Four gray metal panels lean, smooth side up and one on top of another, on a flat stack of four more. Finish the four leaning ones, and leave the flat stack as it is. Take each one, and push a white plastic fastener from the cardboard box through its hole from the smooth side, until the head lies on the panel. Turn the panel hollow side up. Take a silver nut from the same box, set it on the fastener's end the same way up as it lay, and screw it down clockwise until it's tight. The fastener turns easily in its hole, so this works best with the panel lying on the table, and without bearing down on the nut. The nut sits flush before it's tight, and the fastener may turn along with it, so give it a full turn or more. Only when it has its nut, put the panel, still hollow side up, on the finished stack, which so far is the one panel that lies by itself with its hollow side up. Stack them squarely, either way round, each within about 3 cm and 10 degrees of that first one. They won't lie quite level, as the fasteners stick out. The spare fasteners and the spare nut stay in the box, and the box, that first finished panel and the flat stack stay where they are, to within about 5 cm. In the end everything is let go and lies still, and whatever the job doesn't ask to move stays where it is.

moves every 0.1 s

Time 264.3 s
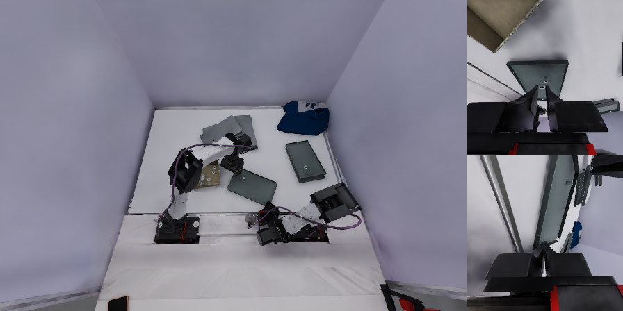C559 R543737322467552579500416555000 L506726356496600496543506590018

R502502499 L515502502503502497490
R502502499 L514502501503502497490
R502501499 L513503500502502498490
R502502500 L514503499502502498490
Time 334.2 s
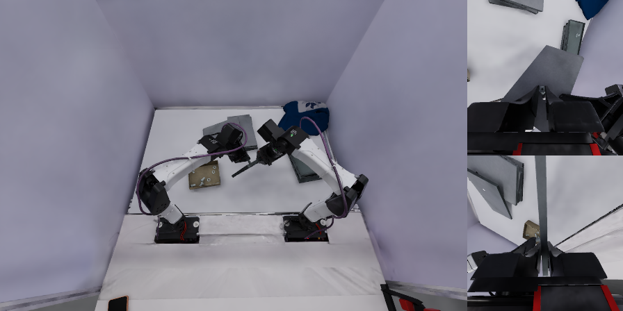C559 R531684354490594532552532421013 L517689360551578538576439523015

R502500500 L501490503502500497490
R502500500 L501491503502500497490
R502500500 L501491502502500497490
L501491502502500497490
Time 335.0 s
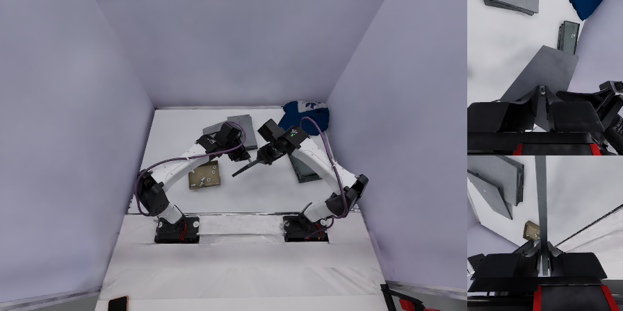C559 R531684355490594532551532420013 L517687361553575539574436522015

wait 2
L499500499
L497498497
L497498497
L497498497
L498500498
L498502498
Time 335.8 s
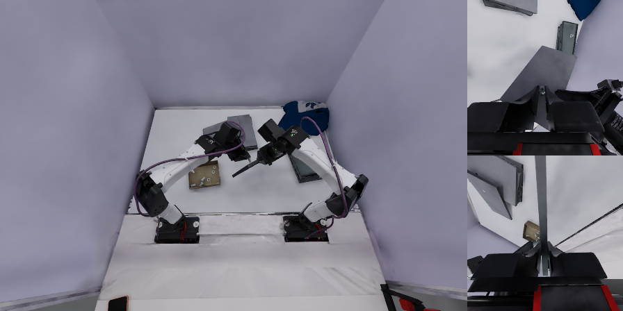C559 R531684355490594531551532420013 L517686361554574540573435522015

L498503498
L498503498
L498503498
L498503498
L499502499
L499502499
hold
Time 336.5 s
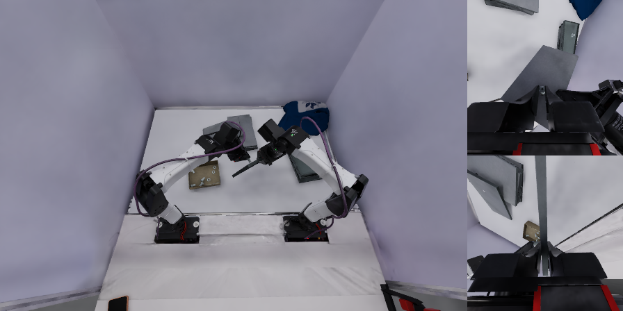C559 R531684355490594531551532420013 L516686360553575539574436522015

hold
hold
L499500499
L498500498
L498500498
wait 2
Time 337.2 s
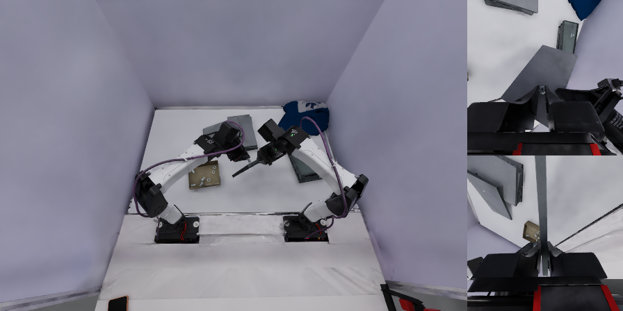C559 R531684355490594531551532420013 L516685360554575539573436522015

L499503499
L499503499
L499503500
L500502500
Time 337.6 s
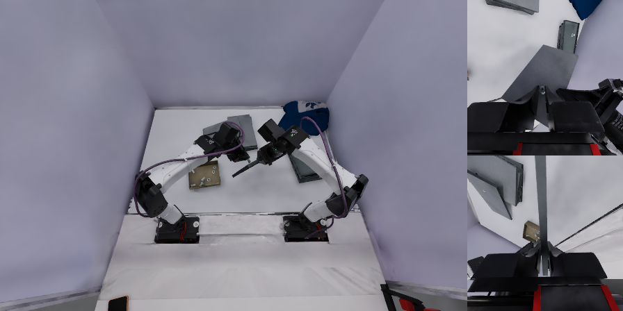C559 R531684355490594531551532420013 L516686360553575539574436522015

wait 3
L500500501501500500490
hold
hold
L501499501
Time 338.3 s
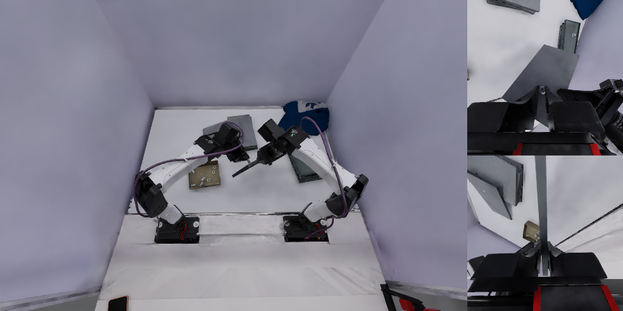C559 R531684355490594531551532420013 L516686360553575539574436522015

L501498501
R500500501 L501498501
R499499502 L501498501
R498499504 L501498501
R497498506 L501498500
R496499507501501500490 L501499501
R496501507 L501499501
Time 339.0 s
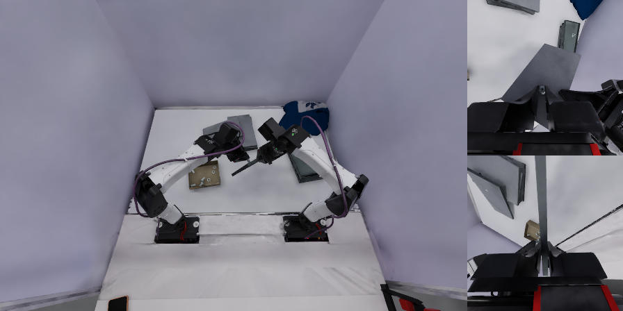C559 R531682355490594532551533420013 L516686360553575539574436522015

R495502508
R496502508
R496502508
R496501508 L501499500
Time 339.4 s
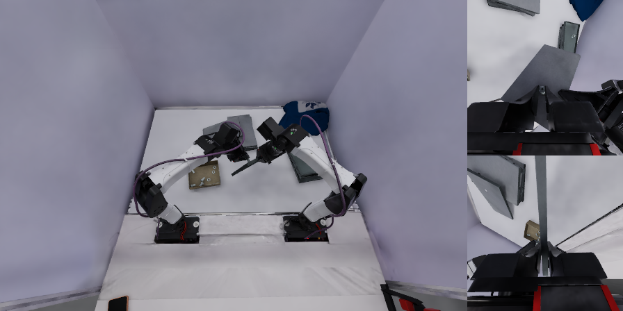C559 R531682356490594532551532420013 L515686360553575540574436522015

R496501508 L501499499
R495501509 L502500498
R494501510 L502501497
R494500510 L502501496
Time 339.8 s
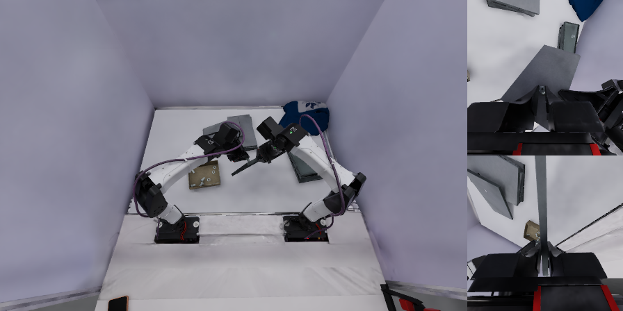C559 R530682356491595531551531420013 L515686361553575540574436522015

R494500511 L503501496
R493499511 L504501494
R493499512 L505502493
R493499511 L505502493
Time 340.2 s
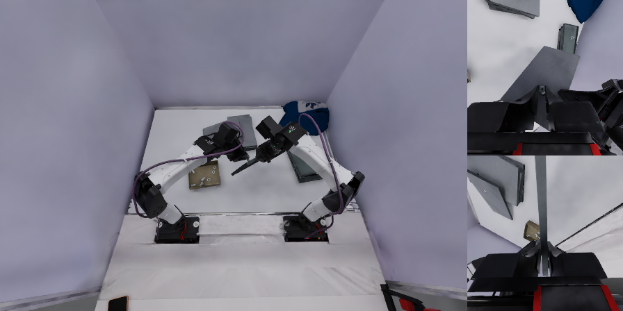C559 R530682356491595530551530420013 L515686361552574542574436522015

R494499511 L505502492
R494499510503500502490 L505502492
R494499510503500502490 L505502492
R494499510503500502490 L505502492
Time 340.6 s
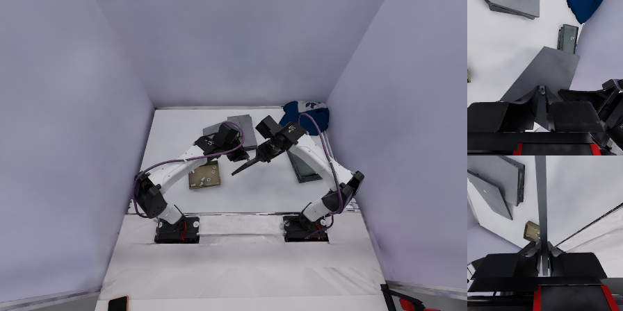C559 R530683357492595530552530420013 L515686361552574542574436522015

R494499510503501502490 L505502492
R494499509503501502490 L504502492
R500500500500500500490 L500500500500500500490
R500500500 L500500500
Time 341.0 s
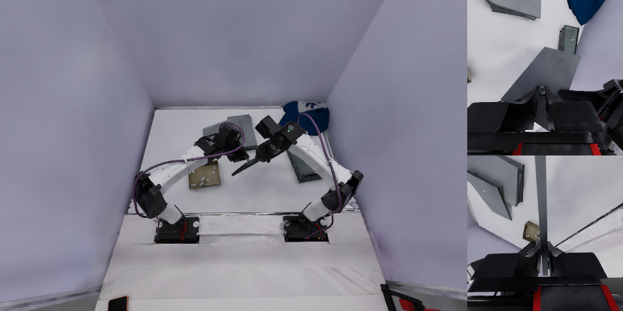C559 R530683357492595530552529420013 L515687361551575543574437522015

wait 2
L500498499
R500501500 L500497499
R500501501 L500495499
R500502501 L501494498
R500502501 L500494498
R500502501 L500494498
R499502501 L500494498
R499502501 L500494498
R499502502 L500494498
R499502501 L500494498
R499502501 L500494498
R500502502 L501494499
R500502502 L501494499
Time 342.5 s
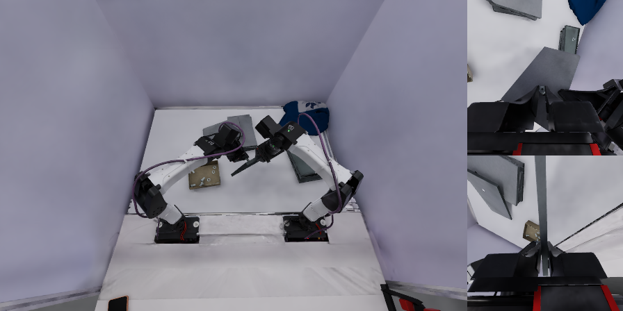C559 R530683357491595529552530420013 L515686361550575543575437523015

R501502502 L502495499
R502502501 L502497499
R504503497 L501499502
R504503497 L500499502
R504503497 L500499502
R504502497 L501499502
R504502497 L501499502
R504502497 L501499502
R504502497 L501499502
R504502497 L501499502
R504502497 L501498502
R504502497 L501499502
R503502497 L501499502
R503502497 L501499502
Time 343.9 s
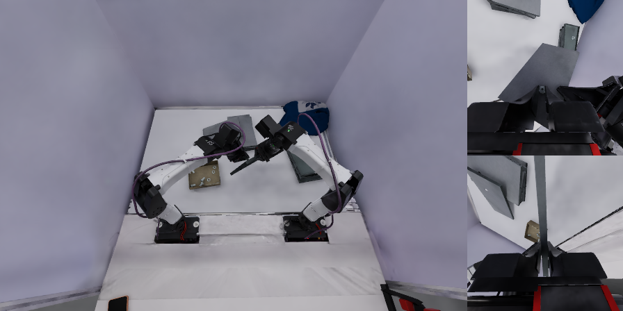C559 R529683358490595531551531420013 L515686360551575542575437522015

R503502497 L501499502
R503502497 L501499502
R503502497 L500499502
R503502498 L500499502
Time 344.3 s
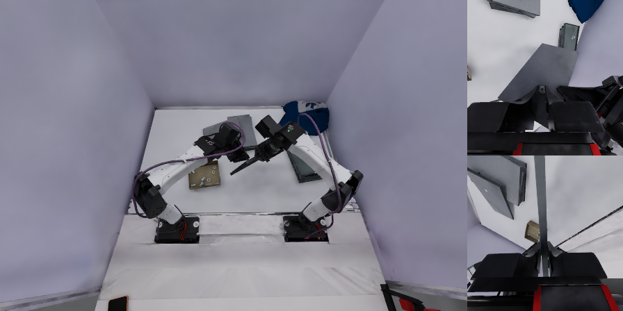C559 R529683358490595531551531420013 L515686360551575542575437522015

R503502498 L500499502
R502502498 L500499502
R502501498 L500499502
R502501498 L500499503
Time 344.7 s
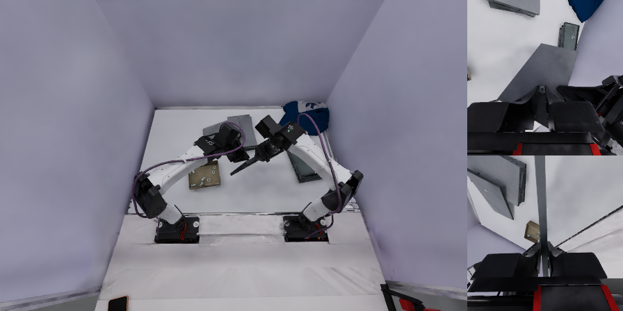C559 R529683358491595531551531420013 L515686360551575542574437522015

R502501498 L500499503
R501501498 L500499503
L500499503
R501500500 L500500502
R500499500 L501501501
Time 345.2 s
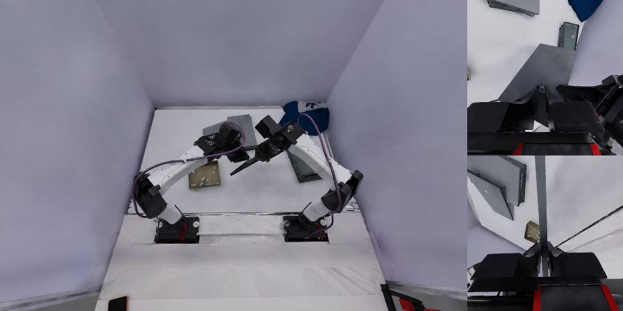C559 R529683358491595531551531420013 L516685360552575541574437522015

R499498501 L501502500
R498497502 L501503499
R497496502 L502504498
R496495503 L502505497
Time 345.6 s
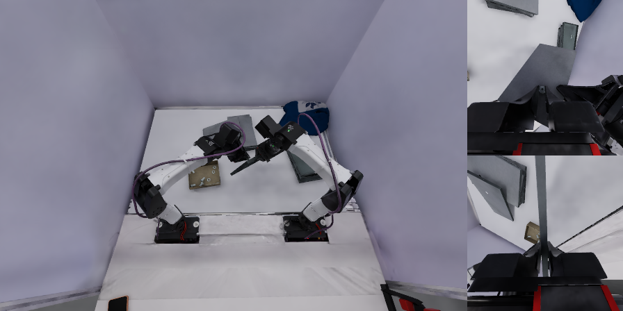C559 R530683358492595531551531420013 L516685360552574542574436521015

R496495503 L501505497
R495495502 L500505497
R494495502 L499505497
R494495502 L499505496
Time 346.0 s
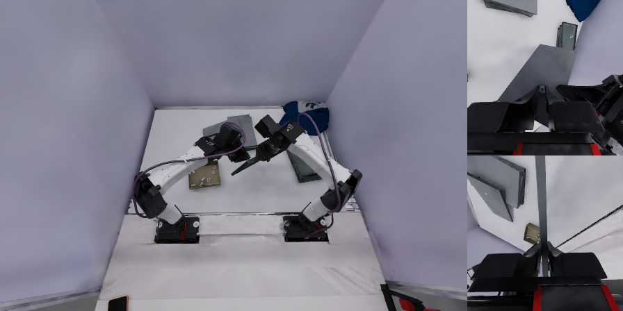C559 R531683358494595530552529419013 L517686360553574542573435521015

R494495502 L499504497
R493494503500499503490 L497503498
R492494504501499504490 L496502499
R492494504501499504490 L497502499
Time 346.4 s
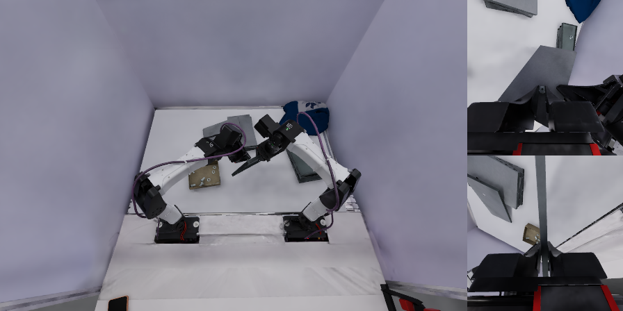C559 R531683358495595529552528419013 L517686360552573543573435521015

R493495503501499504490 L498504498
R493496502501499503490 L498505498
R494496502500499503490 L499505497
R494496502501500503490 L499505497
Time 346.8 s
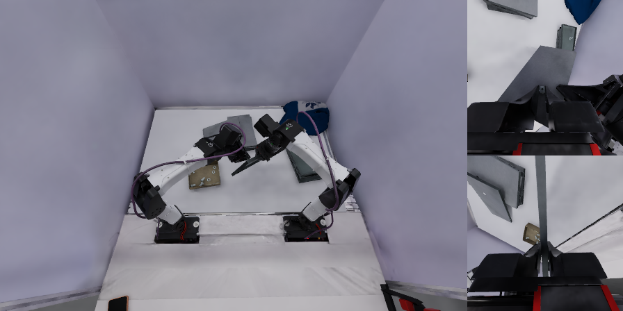C559 R530683358495595529553528420013 L516685360552573544573435521015

R495496501501500503490 L499505497
R495497501501500503490 L500505497
R496497501501500503490 L500505497
R496497501501500503490 L500504497
R496497502501500503490 L500504497
R496497502 L500504497
R497497502 L500504498
R497497502 L500504498
R497497502 L500504498
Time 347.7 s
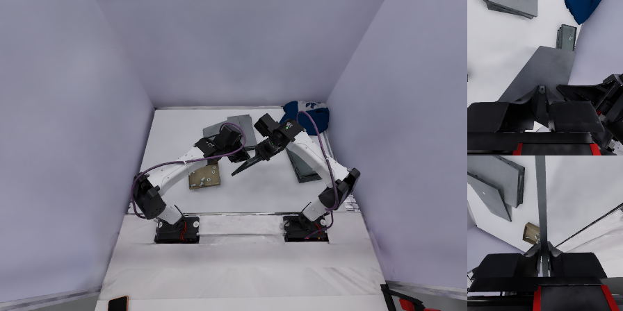C559 R530683358494596529553527419013 L516685360552573544573435521015

R497497502 L499504498
R497497502 L500504498
R497497502 L499504498
R500498501 L500502499
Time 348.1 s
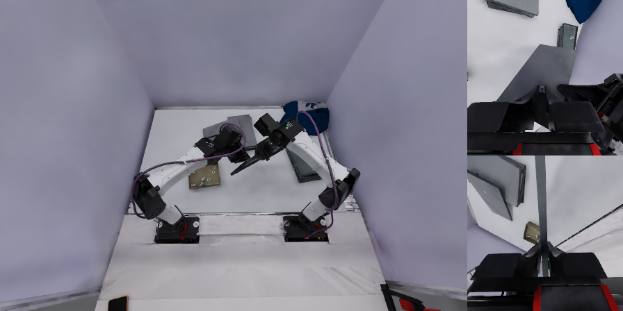C559 R529683359493595529552528420013 L516686359552574543574436522015

L500502500
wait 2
R500499501 L500501499
R500499502 L500501498
R500499502 L500501498
R500499503 L500501497
R500499503 L500501497
R500499503 L500501497
R500499503 L499501498
R500499503 L499501498
R500500502 L499501498
R500500502 L499501498
R500500502 L499501499
R500500502 L499501499
hold
L498501499
hold
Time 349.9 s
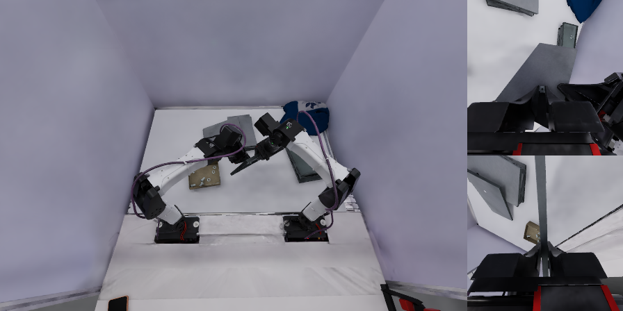C559 R529683359492595529552529420013 L516686359552574543573436522015

hold
hold
hold
L498499502500500501516
L496498504500500501516
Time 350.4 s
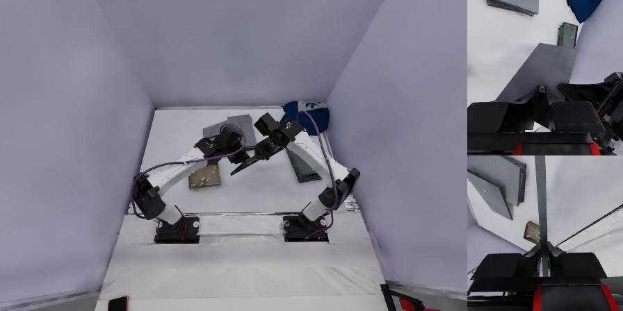C559 R529683359492595529552529420013 L516686359551574543574436522022

L495497505500500501521
L499493507501501499509
L499491507501501498507
L499488508502501497500
